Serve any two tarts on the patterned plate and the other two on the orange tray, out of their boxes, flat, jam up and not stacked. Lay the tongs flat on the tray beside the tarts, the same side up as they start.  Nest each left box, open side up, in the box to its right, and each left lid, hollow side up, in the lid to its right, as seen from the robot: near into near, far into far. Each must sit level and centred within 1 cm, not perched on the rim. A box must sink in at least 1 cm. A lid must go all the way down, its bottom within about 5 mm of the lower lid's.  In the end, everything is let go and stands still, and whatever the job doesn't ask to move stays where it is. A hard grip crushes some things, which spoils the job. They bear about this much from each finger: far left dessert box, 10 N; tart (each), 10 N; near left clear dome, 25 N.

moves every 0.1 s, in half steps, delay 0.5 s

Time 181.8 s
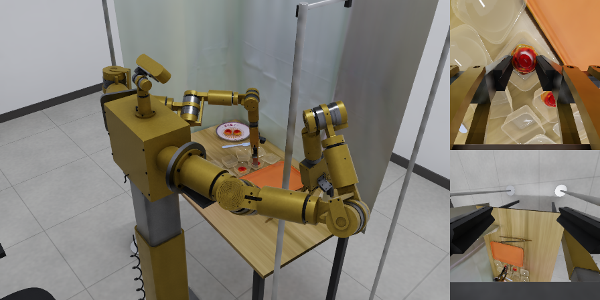C535 R582743517521596518422528443092e587693455 L543821684508600501491502400034e468727677

hold
L497502500499500502507
hold
L500492500
L500486500
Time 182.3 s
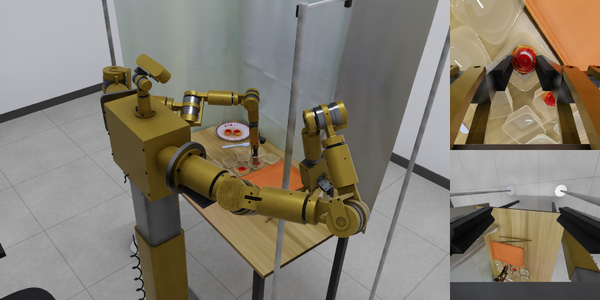C535 R582743517521596518422528443092e587693455 L543821684508600501490502401034e468728676

L503490500500482500500
L503496500501464498500
L500498500502516501500
L498500499499570502500
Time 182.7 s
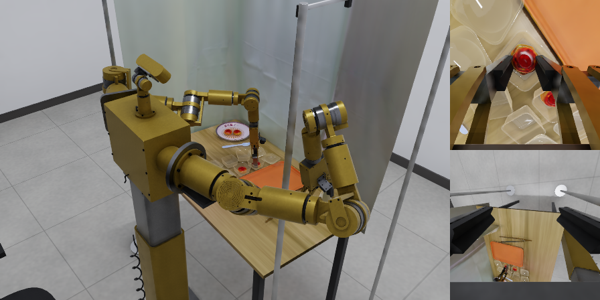C535 R582743517521596518422528443092e587693455 L543821684508600501490502400034e468727676

L498496499499524502500
L500494500502470501500
L503480500501478498500
L502462501
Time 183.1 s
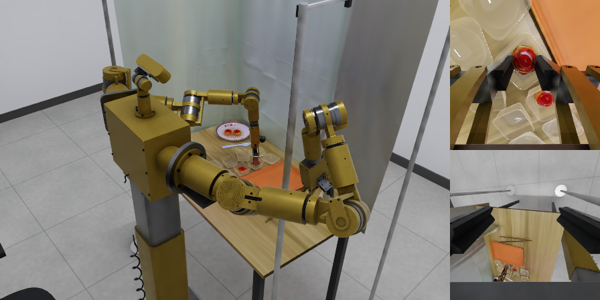C535 R582743517521596518422528443092e587693455 L542820683507600502499502400032e468727676

L503458502e505478504
L504456501e505470496
L503472510
L502492504
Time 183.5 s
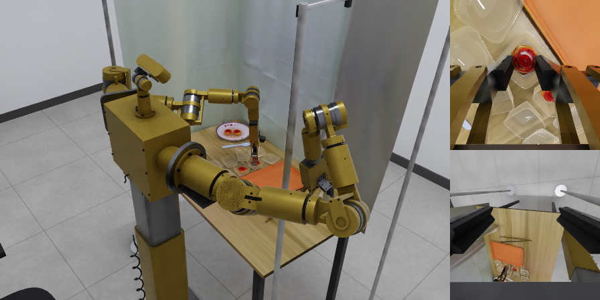C535 R582743517521596518422528443092e587693455 L542818683507600501489502401032e468726677

Le501496491
Le503494490
hold
hold
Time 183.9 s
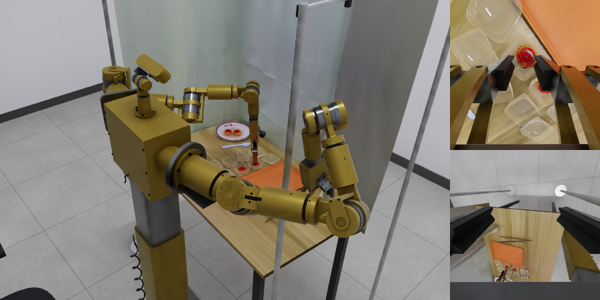C535 R582743517521596518422528443092e587693455 L542811683507600501490502400031e468724678

hold
hold
L500500497500500500514
L501502496499502502505
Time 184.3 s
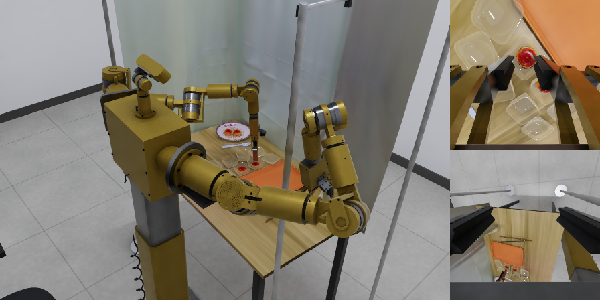C535 R582743517521596518422528443092e587693455 L542810683508600501490502400031e468724679

L501514498
L498522503e499498487
L500516500500500500495
L499504502502498501495
L500500500500500500495
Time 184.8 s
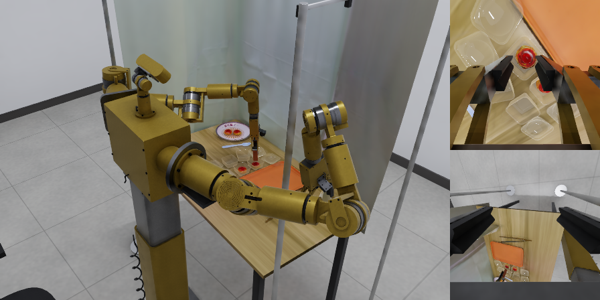C535 R582743517521596518422528443092e587693455 L542810684507600501490502400037e468724679

L500500497500500500495
L501500498500500500495
L501500498500500500495
hold
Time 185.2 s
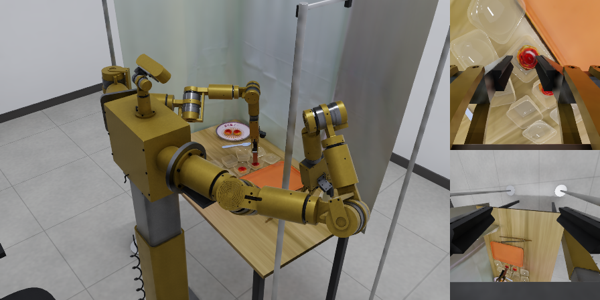C535 R582743517521596518422528443092e587693455 L542813684507600501490501400034e468722676

hold
hold
hold
hold
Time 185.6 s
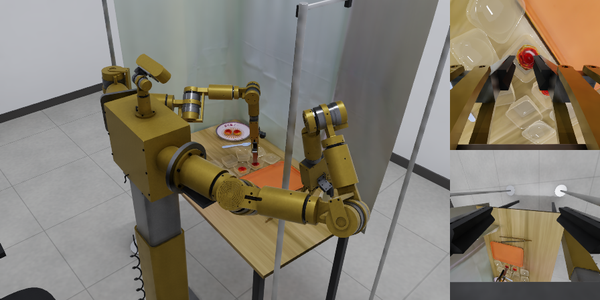C535 R582743517521596518422528443092e587693455 L542813684507600501491501400027e468722676

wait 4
L500498500497490500481
L503498500496480499481
L503502490493466500491
L500506480490454500500
L501506486491464499505e491542536
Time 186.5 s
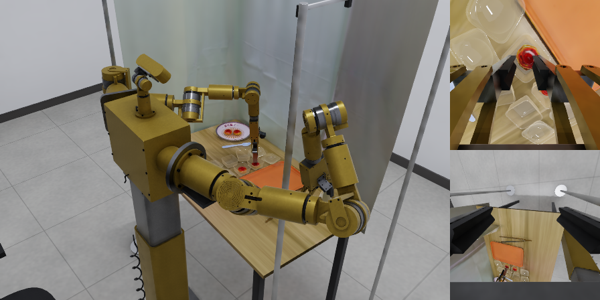C535 R582743517521596518422528443092e587693455 L542813684507600501491502400026e468722676

L502502494494478498500e491546540
L502506494497490498500
hold
hold
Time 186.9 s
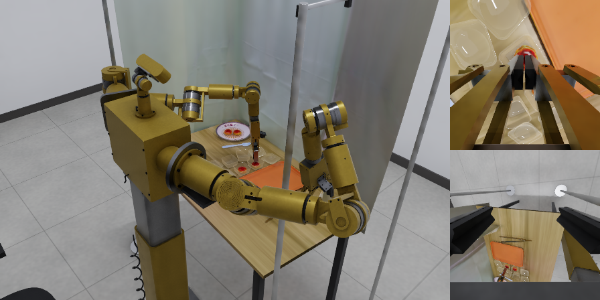C535 R582743517521596518422528443092e587693455 L542814682507600498512497401002e468722677

hold
hold
hold
L502502501
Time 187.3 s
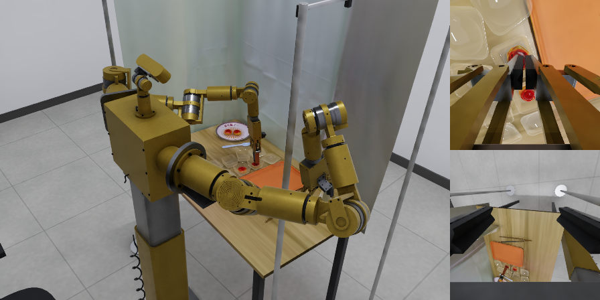C535 R582743517521596518422528443092e587693455 L543814680509599496526493404003e467727681

L502508501
L500508500
L501508498
L500508500
L500508500
L500510500
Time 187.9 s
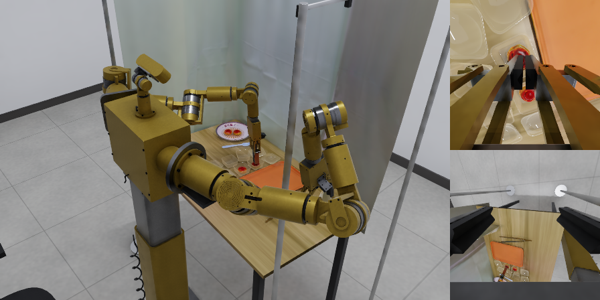C535 R582743517521596518422528443092e587693455 L543815680509600496527493404003e467728681

L501508498500500500506
L502506497500502500506
L502502497500502500505
hold
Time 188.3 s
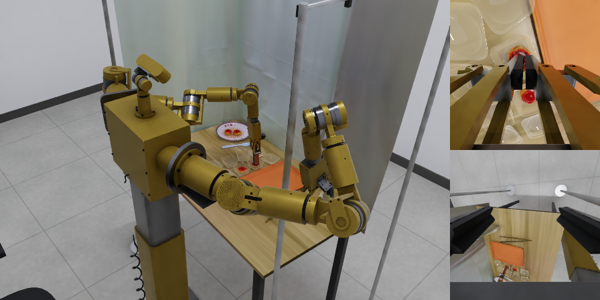C535 R582743517521596518422528443092e587693455 L543816680509600496527493404003e467728681

hold
hold
hold
L500502497
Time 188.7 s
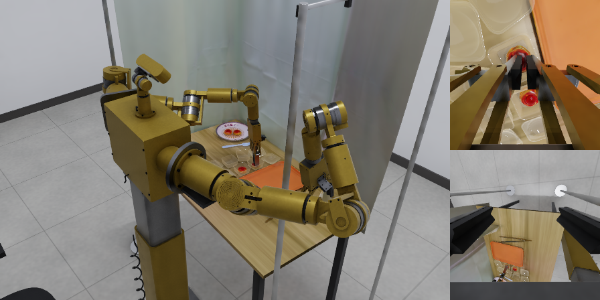C535 R582743517521596518422528443092e587693455 L543818680509600496526494404007e467728680

L501502496
L501500496
L501500496500500500507
L501500496500500500507
L501500496500498500505
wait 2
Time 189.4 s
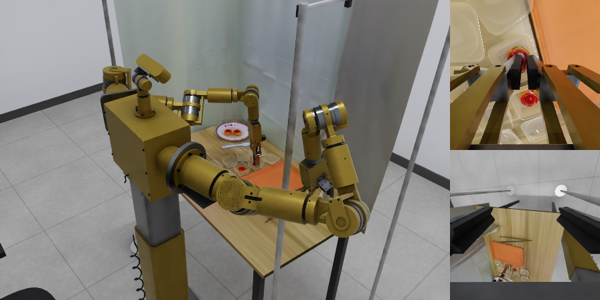C535 R582743517521596518422528443092e587693455 L543818680509600496526494404008e468727679

hold
hold
hold
hold
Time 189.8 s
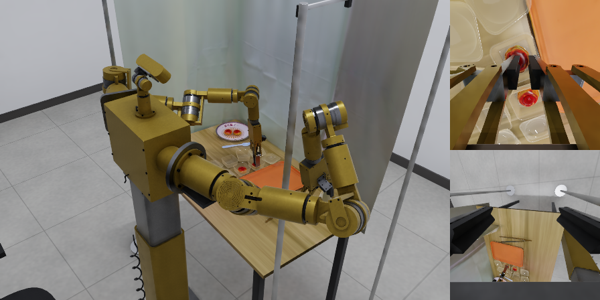C535 R582743517521596518422528443092e587693455 L544818679509600496526494404013e468727678

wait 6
L499492502
L499484504
L499490514507526500500
L498498523517552500500
L498502513513552499507
L500506500504546501507
L497514500502524501519e500498493
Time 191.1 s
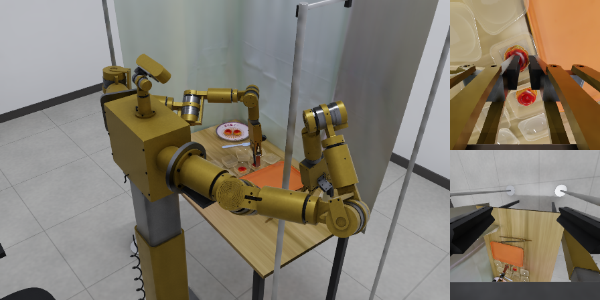C535 R582743517521596518422528443092e587693455 L544817678509600496526494404013e468727678

L500514497500504500516
L501514498502524501510
L498516499504546501500
L500510500498480499500
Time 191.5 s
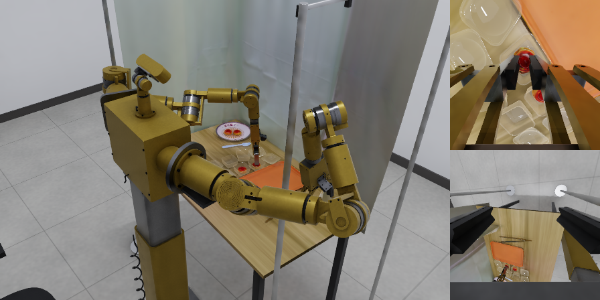C535 R582743517521596518422528443092e587693455 L543816682509600501492502400017e468726677

L500508500493412500500
L499506502499494502500e501496496
L496500502506586502500
L500502500500508500500
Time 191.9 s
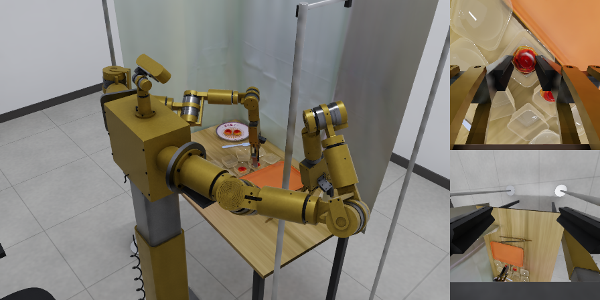C535 R582743517521596518422528443092e587693455 L543819682508600501474503404033e468727676

L504504498494414498500
L500504500500492500500
L495504504506584502500
L497504500502508501500
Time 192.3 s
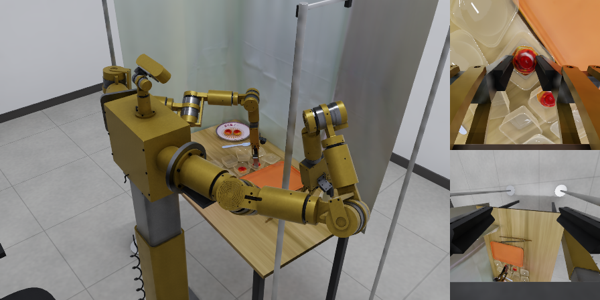C535 R582743517521596518422528443092e587693455 L543820682509600501480503402034e468727676

L501506498493416500500
L500506500497470500500
L496504505503538502500
L496504502502528501500
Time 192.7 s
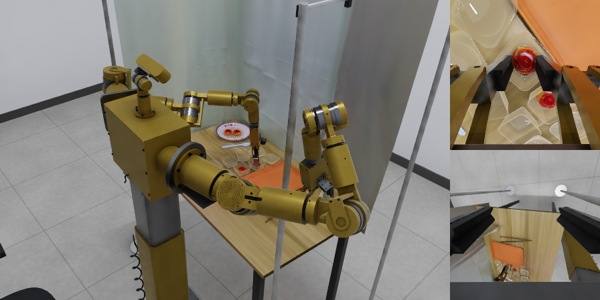C535 R582743517521596518422528443092e587693455 L544821682509600501480503402034e468728676

hold
hold
hold
L498502499502500501495
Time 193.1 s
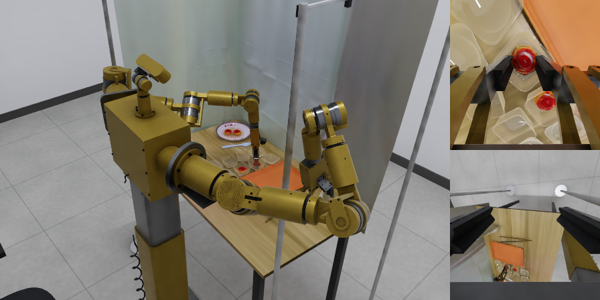C535 R582743517521596518422528443092e587693455 L544821682509600501493502400034e468727676

L498502499502500501495
L500502500500500500495
L500502500499500502507
L497502500
L499494502
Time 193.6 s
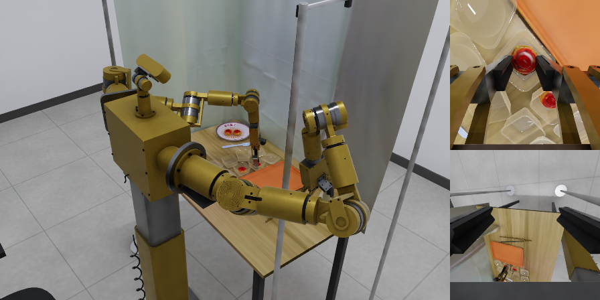C535 R582743517521596518422528443092e587693455 L544821682509600501486502401034e468727676

L502484501
L503488500500482500500
L504496501501464498500
L499498502500514500500
